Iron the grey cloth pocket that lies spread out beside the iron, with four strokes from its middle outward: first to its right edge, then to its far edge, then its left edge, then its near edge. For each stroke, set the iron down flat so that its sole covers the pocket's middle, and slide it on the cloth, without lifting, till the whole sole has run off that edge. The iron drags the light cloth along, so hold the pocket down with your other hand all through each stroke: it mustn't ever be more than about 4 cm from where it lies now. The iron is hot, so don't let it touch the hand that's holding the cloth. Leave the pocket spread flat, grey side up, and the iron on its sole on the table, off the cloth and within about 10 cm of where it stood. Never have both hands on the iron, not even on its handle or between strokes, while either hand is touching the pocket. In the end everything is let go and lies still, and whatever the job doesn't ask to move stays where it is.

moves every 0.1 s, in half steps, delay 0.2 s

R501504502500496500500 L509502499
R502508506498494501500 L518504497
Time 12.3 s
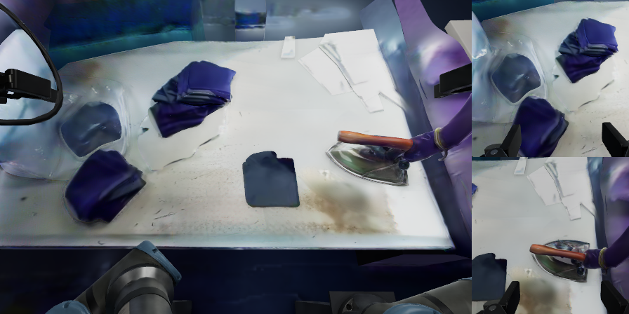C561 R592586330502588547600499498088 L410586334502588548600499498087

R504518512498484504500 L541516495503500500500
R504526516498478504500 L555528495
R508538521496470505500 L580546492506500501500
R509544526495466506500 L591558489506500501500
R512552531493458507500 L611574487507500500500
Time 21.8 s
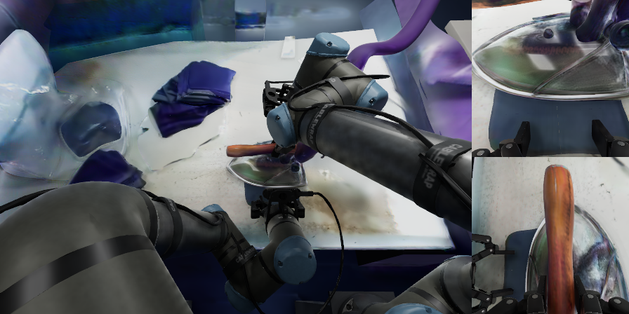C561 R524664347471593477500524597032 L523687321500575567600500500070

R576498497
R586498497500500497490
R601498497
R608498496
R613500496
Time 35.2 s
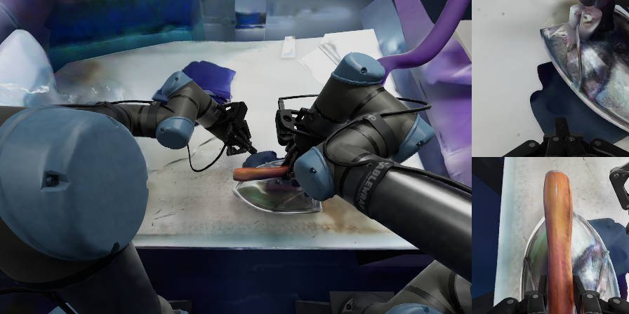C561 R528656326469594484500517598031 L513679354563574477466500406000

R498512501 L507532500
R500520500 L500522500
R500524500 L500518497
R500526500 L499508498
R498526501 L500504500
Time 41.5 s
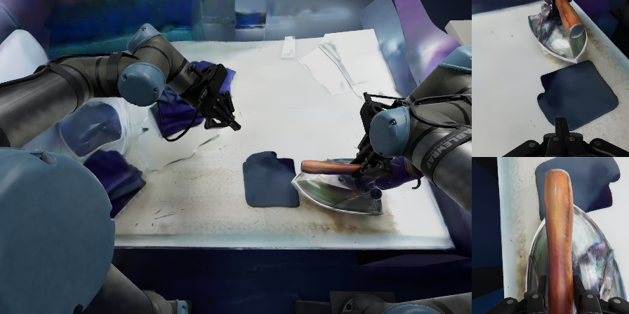C561 R578654330466592482515524596031 L498650359563574476466499406000

R598508578499508498490 L500496503
R587514570500506500490 L500496503
R566520551500504500490
R555524542500504500490
R531528522
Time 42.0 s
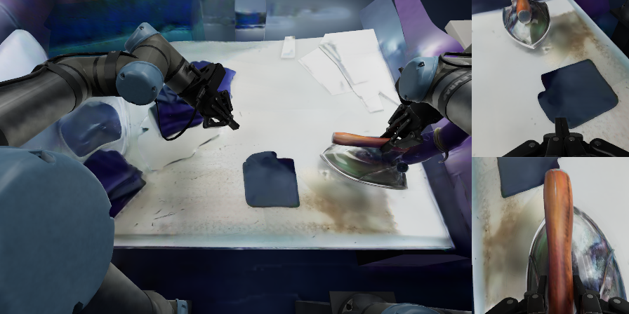C561 R600656349464592485521523595031 L497649359563574477466500406000

R519530513
R506528501
R503528498
R499520496
R499516496
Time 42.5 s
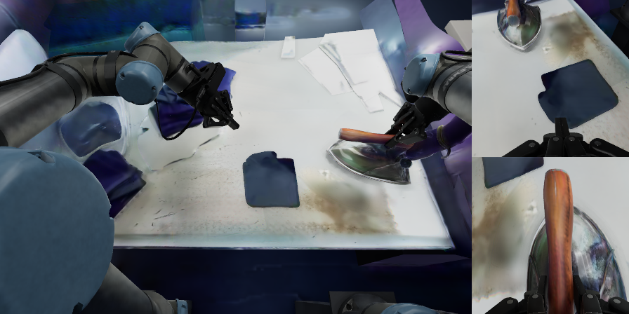C561 R604661352465592486522523595031 L497649359563574477466500406000

R500510497
R500508497
R500504497
R500504497
R499502496
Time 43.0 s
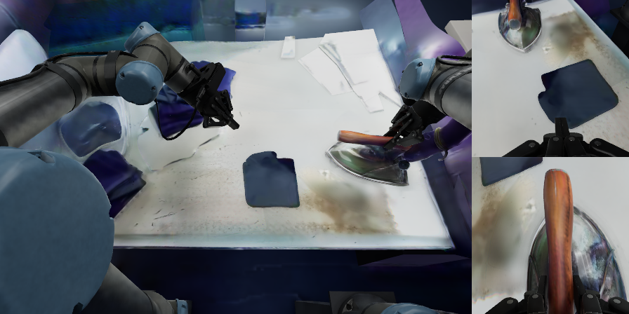C561 R604663352465592486522523595031 L497649359563574477466500406000

R500502497
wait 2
R499502498500500500540
R499502498500500500540
R500498500500500500540
R500494503500500500530
R502478506500500500518
R501466509500500500506
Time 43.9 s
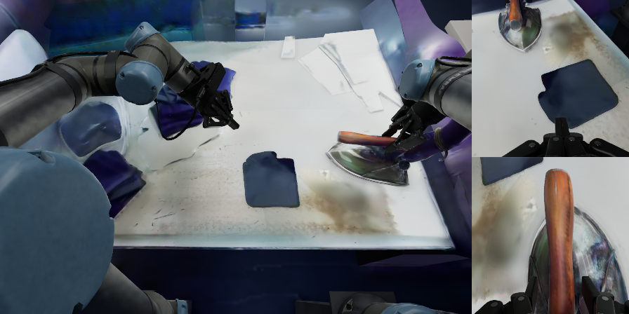C561 R604663352465592485522524595065 L497649359563574477466500406000

R502446513
R503438515
R504428516
R506428518
R504432516
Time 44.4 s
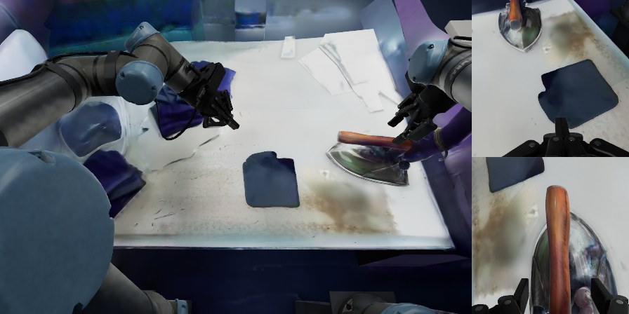C561 R605652354465592485522524595071 L497649359563574477466500406000

R503438515
R503454510
R503466508
R502484503
R501492502
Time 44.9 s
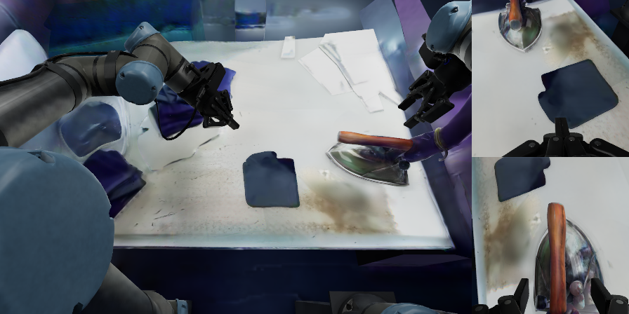C561 R605639357465592485522524595071 L497649359563574477466500406000

hold
hold
hold
hold
hold
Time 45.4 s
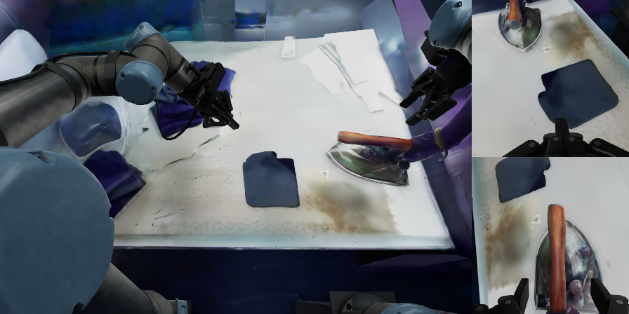C561 R606638357465592485522524595071 L497649359563574477466500406000

hold
hold
hold
hold
hold
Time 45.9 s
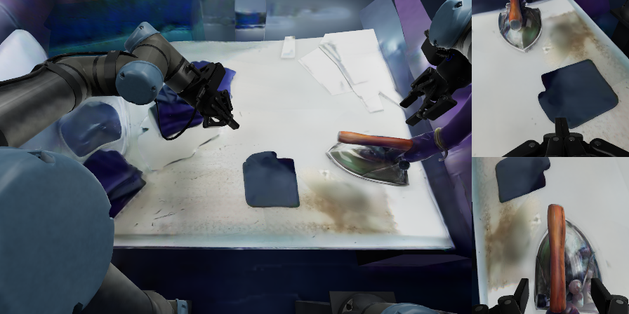C561 R606638357465592485522524595071 L497649359563574477466500406000

hold
hold
hold
hold
hold
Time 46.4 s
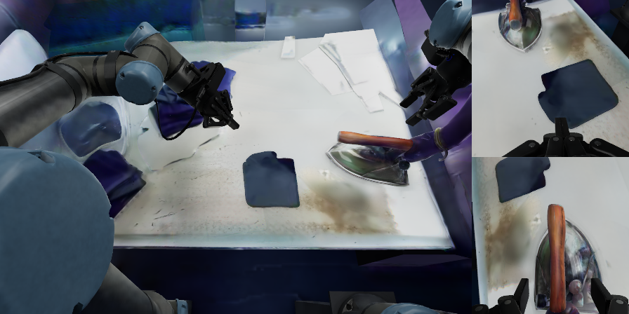C561 R606638357465592485522524595071 L497649359563574477466500406000

done
